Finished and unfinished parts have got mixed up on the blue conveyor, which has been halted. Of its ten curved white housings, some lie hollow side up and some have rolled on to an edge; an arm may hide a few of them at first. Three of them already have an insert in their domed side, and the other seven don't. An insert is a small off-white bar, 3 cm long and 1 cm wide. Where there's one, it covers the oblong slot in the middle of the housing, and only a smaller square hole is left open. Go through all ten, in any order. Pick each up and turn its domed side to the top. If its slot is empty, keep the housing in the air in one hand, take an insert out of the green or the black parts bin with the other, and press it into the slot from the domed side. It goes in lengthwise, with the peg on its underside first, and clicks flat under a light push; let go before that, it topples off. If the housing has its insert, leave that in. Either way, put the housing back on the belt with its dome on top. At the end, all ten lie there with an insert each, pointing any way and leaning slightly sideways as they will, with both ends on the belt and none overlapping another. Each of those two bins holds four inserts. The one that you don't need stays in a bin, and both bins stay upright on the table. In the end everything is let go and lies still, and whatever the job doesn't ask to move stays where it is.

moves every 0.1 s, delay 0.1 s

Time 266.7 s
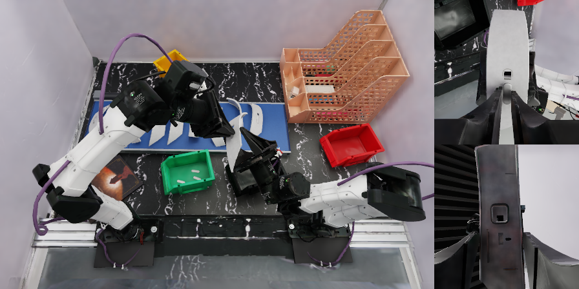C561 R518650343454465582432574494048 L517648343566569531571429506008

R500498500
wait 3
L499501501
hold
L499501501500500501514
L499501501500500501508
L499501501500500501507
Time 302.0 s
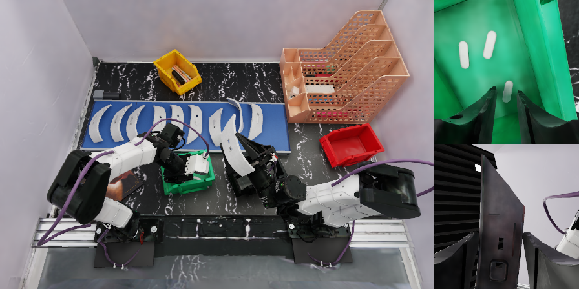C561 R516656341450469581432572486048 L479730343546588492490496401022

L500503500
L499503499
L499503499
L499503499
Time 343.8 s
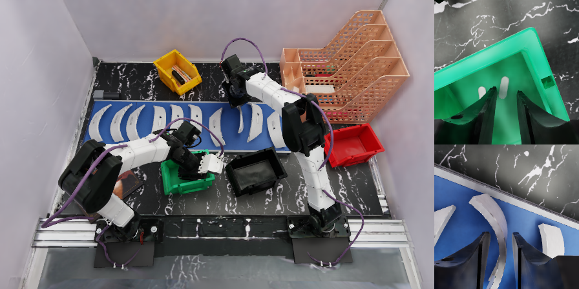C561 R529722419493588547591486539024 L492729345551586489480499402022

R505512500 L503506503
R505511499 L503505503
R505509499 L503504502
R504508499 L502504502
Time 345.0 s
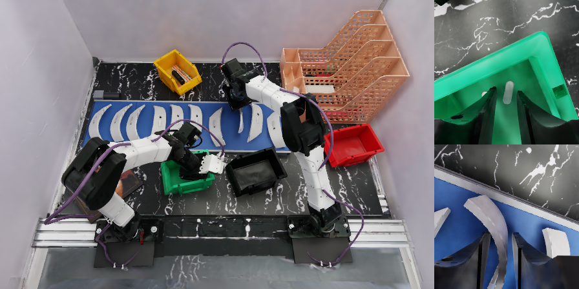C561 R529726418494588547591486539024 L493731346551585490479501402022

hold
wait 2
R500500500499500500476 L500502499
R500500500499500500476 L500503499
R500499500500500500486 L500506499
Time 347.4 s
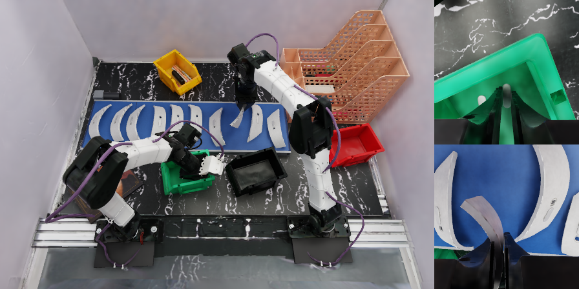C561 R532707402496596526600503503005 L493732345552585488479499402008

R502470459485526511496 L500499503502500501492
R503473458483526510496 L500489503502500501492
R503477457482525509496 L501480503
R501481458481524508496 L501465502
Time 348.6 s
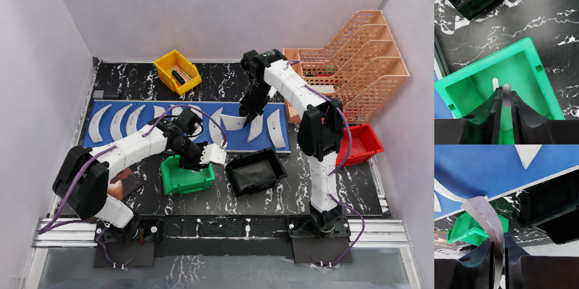C561 R532702382488599492585506447005 L495715346552585489478501402008

R497480463480522506496 L497479497
R496479464479523506496 L497482498
R496478464478524506496 L498483499
R496477466478524506496 L498483500
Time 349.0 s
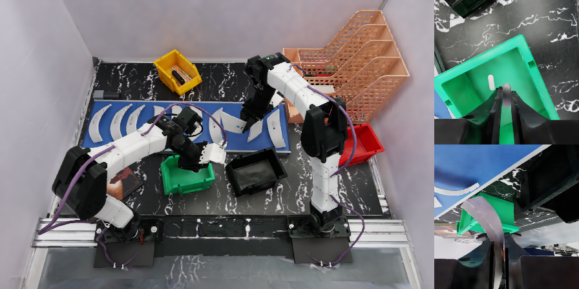C561 R531702376481596479574500432005 L494713345550585487478499403008

R496478466477524506496 L499483501
R495477466477524505496 L500484501
R495477466477523505496 L500490501
R494477466476523505496 L499498499
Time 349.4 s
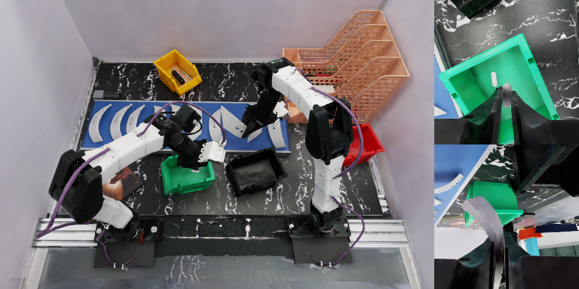C561 R530701369471589466556487418005 L494709345552585490478502402008

R494477467476523505496 L499502499
R495477468475523504496 L499503499
R495477469474523504496 L500502500
R495477470474523504496 L500502500
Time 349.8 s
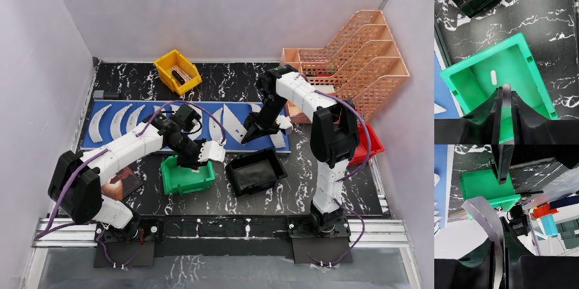C561 R529700362462581456540472413005 L493708345551585490479501402008

R495477470473523504496 L500502500
R494477471472522504496 L500502500
R494477472472522504496 L500502500
R494478474472521504496 L500502500
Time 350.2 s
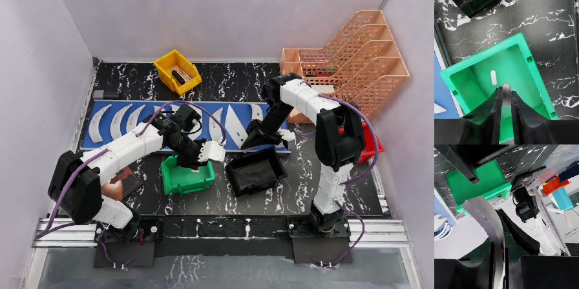C561 R529699356452571448525454415005 L493708345551585490479501402008

R495478474471521504496
R495478477471521505496
R495478478472521505496
R495478484477517504496
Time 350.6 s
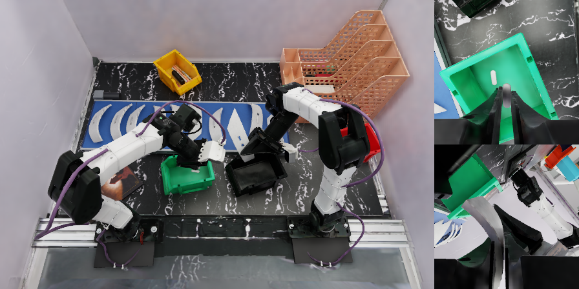C561 R529698351442558442512436424005 L493708345551585490479501402008

R495478486479516504496
R495479488479515504496
R497481487479515503496
R497482488479515503496
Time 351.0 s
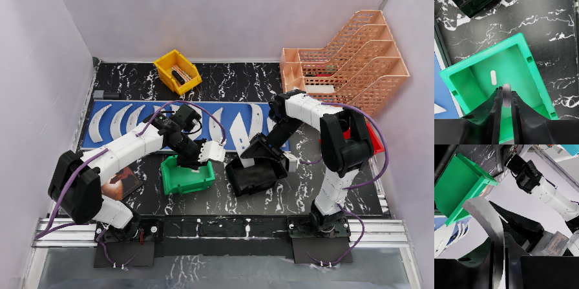C561 R528697348435549442505426433005 L493708345551585490479501402008

R497481489478515503496
R497482491480514503496
R498482493483512503496
R498483495487509503496
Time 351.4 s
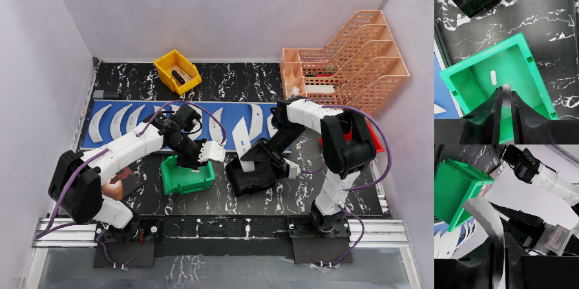C561 R528697345428539442499416445005 L493708345551585490479501402008

R498483496490507503496
R498483496492506503496
R498484495492505502496
R499485495492505502496
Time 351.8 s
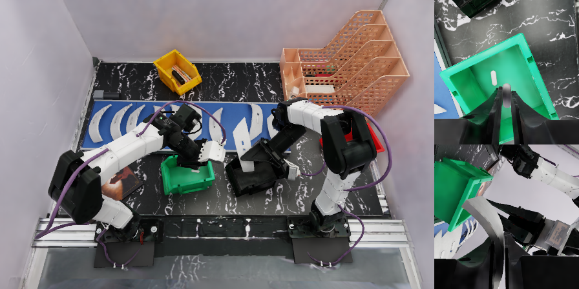C561 R528696345426536443498415448005 L493708345551585490479501402008

R499486495493504501496
R500490496494503500496
R500495497495502500496
R500498498
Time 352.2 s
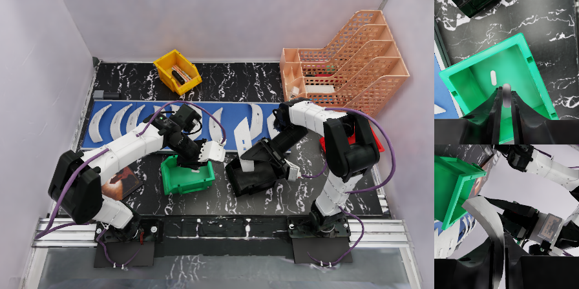C561 R527693344423532444498412452005 L493708345551585490479501402008

hold
hold
R500502501
R500502501
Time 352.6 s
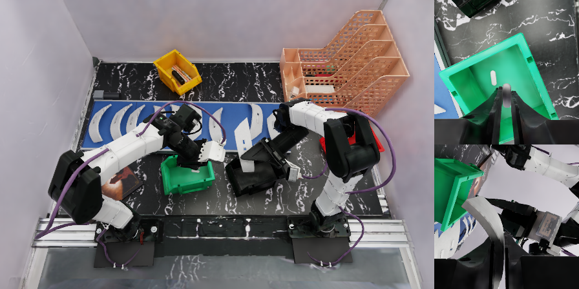C561 R527692344423531444497411455005 L493708345551585490479501402008

R500502501
R500502501
R500502501
R500502501
R500502501
L502497499500502500492
L504495498500504500492
L509487495501509501492
L514478492502514501492
L520466490504520500492
L521461488504523500492
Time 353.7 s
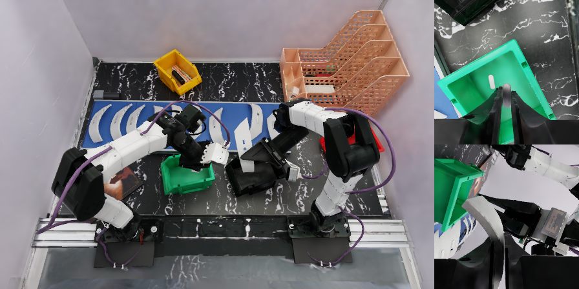C561 R527692344423530444497411455005 L496706343549586486471501404008

L519461484504525501492
L517462481503526502492
R498500496502498500496 L515463478503527502492
R495501491501496500496 L513463477503527502492
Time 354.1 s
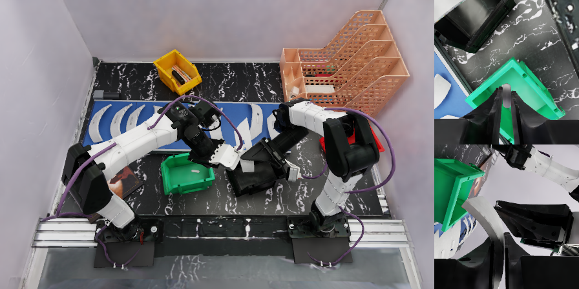C561 R527692344423530444497411455005 L504697341546586480452505413008

R490501480501491499496 L512464476503528501492
R485501469500487499496 L510465475503528502492
R482501459500483499496 L507471478503524501492
R483501458500483499496 L503478481502520502492
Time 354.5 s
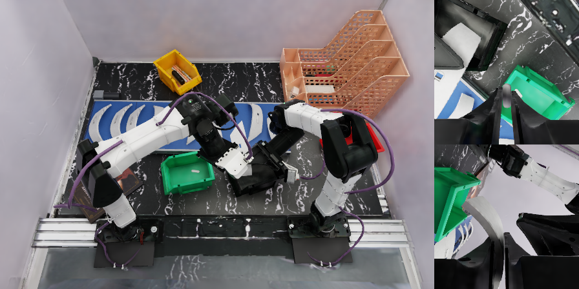C561 R524693339428531438501411454005 L512685335539587471428510431008

R487501462500485499496 L499485485502516502492
R492500473500489499496 L497489489501511502492
R494500478500491499496 L497493493501508501492
R496500480500492499496 L497495496501506501492
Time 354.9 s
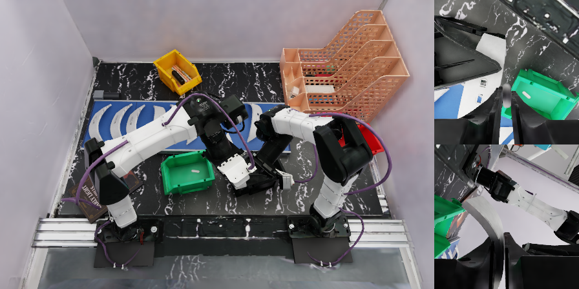C561 R520693329438531428508411455005 L514682330534588467418511443008

R495500480499492500496 L498495497501506500492
R496500481499493500496 L499495499501505500492
R497500484499494499496 L499495498501504500492
R497499486499495499496 L499494498501504499492
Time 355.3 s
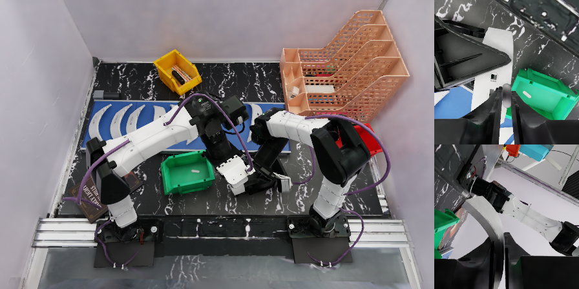C561 R518693324443531424511411455005 L514682330532588466416510446008

R498500487499496499496 L499495498501503499492
R498500487499496499496 L499497499
R497500487499495499496 L498499499
R498499488499496499496 L498499499
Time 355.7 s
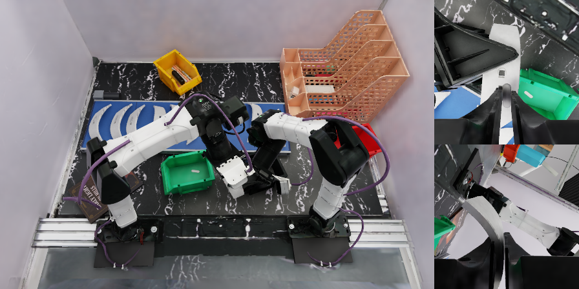C561 R518693322445531422512411455005 L514682330532588466416511448008

R499499491499497499496 L497499499
R500499494 L498498499
R500499496 L498498499
R500499496 L498498498
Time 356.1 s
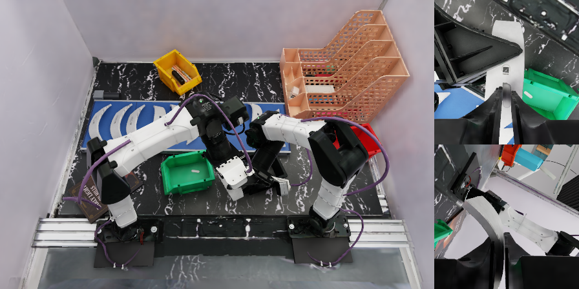C561 R517693320447531421514411456005 L514683330532588466415510448008

R500499496 L498498499
R500499496 L498498499
R500499496 L498498499
R500499496 L498498499
R500499498 L498498499
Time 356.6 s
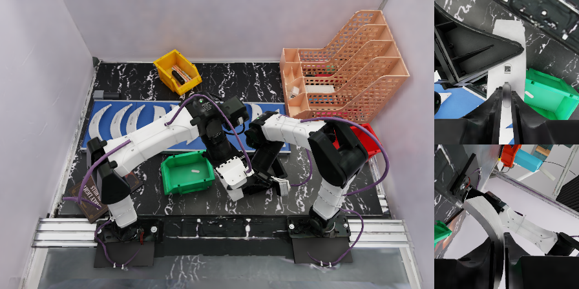C561 R517693320448531421514411456005 L514683330532588466415511449008

L499498499
L499498499
L499498499
L499498499
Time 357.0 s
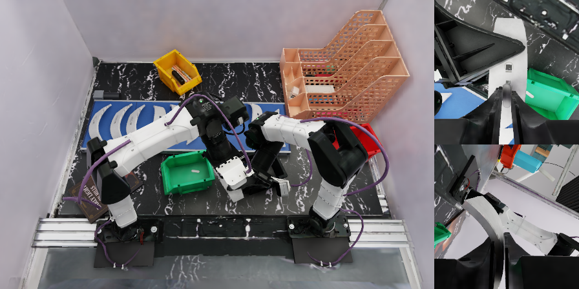C561 R517693319448531420514411457005 L514683330532588466415511449008

L499498499
L499498499
L499498500
L499498500
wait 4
L501502499499501500492
L501505499498502500492
L502506499497502500492
L502509498496503500492
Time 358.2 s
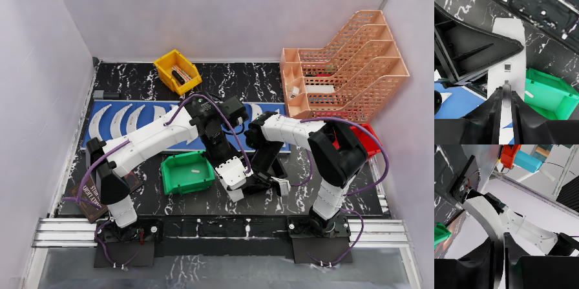C561 R517693319448531420513411457005 L514682330532588466414511449008

L503512496495504500492
L503512496494503501492
L503511497495502501492
L504509499495501500492
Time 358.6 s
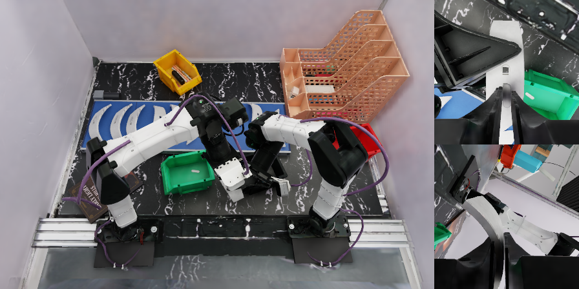C561 R517693319448531420513411457005 L514683329531588464413511452008

L503509499496501501492
L503509499496501501492
L503509500496501501492
L502509500496500501492
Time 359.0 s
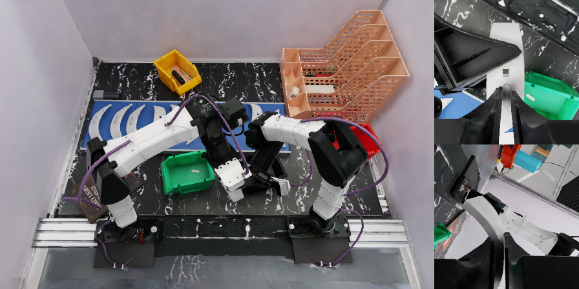C561 R517693319448531420513411457005 L514683329531587463413511452008

L502507501497500501492
L501504501
hold
hold
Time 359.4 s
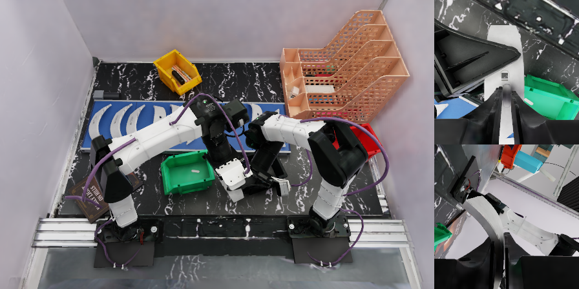C561 R517693319449531420513411457005 L514685329530586460413508452008

hold
L501496502502499499492
L500492503503499498492
L500492503503499498492
L500492502503499498492
L500495503502499499492
L500498503
L500500504502499501492
L500500503
L499500503
L500500503
L500500503
L500500503
L500500503
L500500503
L500500503
L500500503
L500500503
L500500503
L500500502
hold
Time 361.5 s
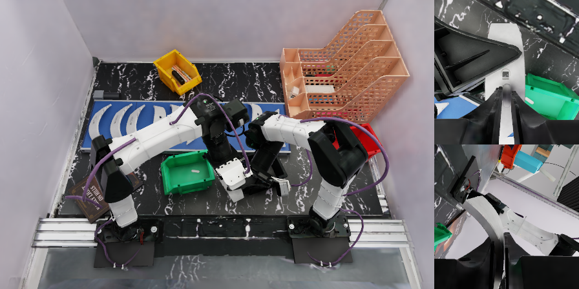C561 R517693319449531420513411457005 L515685329530587461413509452008

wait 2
L500501500
L500503500499501500492
L501504499
L501506499498501501492
L500507499
L499508500499501502492
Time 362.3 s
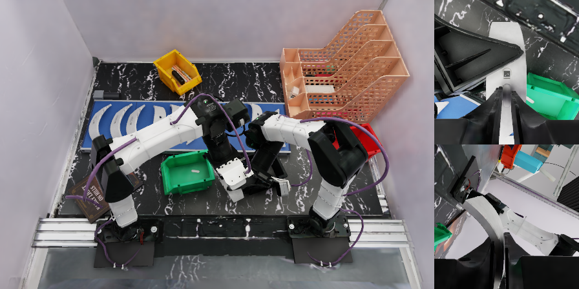C561 R517693319449531420513411457005 L515686330530587461413508452008

R500499500500501501496 L499509501499501503492
R499497500500501502496 L498511501499501504492
R498494500501501504496 L497514503499501505492
R496490500501501506496 L496516504500501506492
R494484501501502510496 L495521506500501507492
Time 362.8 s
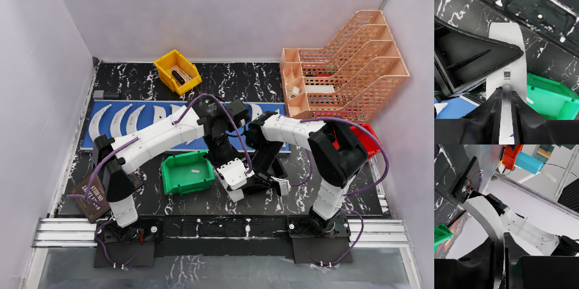C561 R517694319449532420513411456005 L515686330529587461413507452008

R492479501502503513496 L494525507500500509492
R490473502502503517496 L492529509500500511492
R489468503503504520496 L490533511501500512492
R489468503502504520496 L490532510501500512492
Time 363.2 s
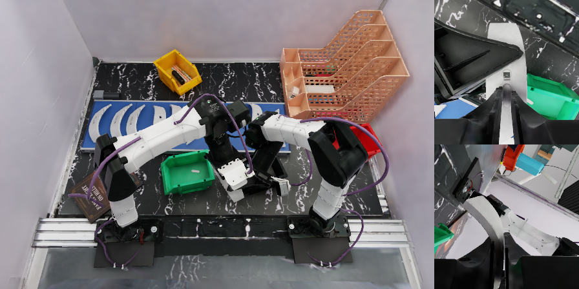C561 R517694319450533420513412455005 L515687330528587460412506452008

R489468503502504520496 L490532510501500512492
R489468503502504520496 L490531510501500512492
R489468503502504519496 L490531510501500512492
R489468503502504519496 L491531510501500512492
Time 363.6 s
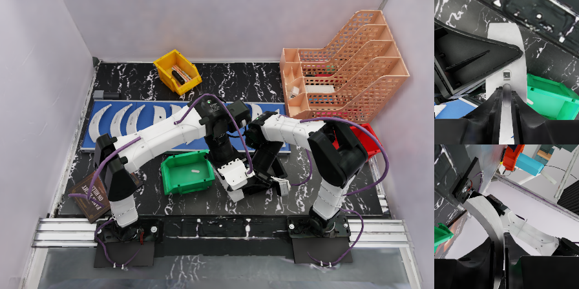C561 R517694319450533420513412455005 L515687330528587460412506452008

R489468503502504519496 L490531510501500512492
R491475502500504514496 L492524508501500508492
R493480502499504510496 L494518506501500506492
R493485502498504507496 L495514506501500505492
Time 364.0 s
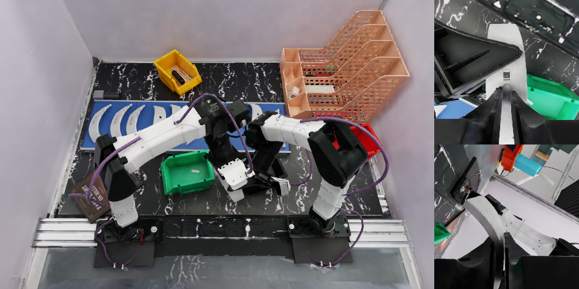C561 R517694319450533420516412454005 L515687329528587459412506452008

R494488502498504505496 L495510505501500504492
R495491502498504503496 L496508504501500502492
R496494502497503501496 L496506503
R497497502497503500496 L497504502501500501492
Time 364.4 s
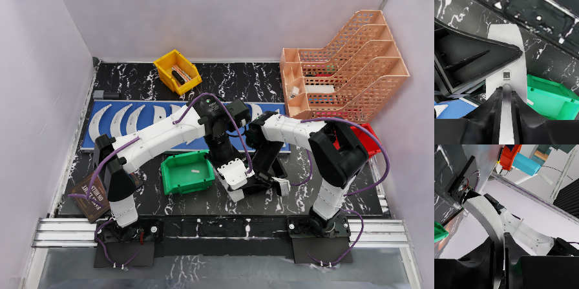C561 R517693319449532420516413454005 L515686329529587459412507452008

R498500501497503498496 L497502502501500500492
R499503501496503497496 L498501501
R499504501496503497496 L498500501501500499492
R499504501496503497496 L497501501
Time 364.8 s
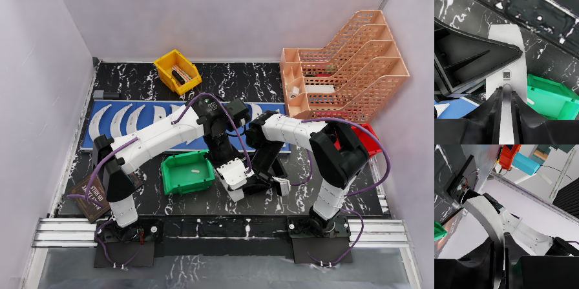C561 R517692319449532420517413454005 L515685329529587460412508453008

R499505501496502496496 L497502502
R499504501497502497496 L497503502
R499504502497502497496 L497505502501499501492
R499505502497502497496 L497505502
